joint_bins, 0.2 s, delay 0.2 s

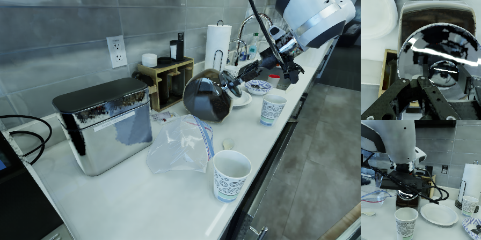R joints 1 -6 3 -143 80 156 -105, 559 71 174, 55 44 -71, -63 77 0, 43. Camera 82 568 413, 74 -39 -54, -46 -89 1

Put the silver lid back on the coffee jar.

129 128 127 128 128 128 128 8
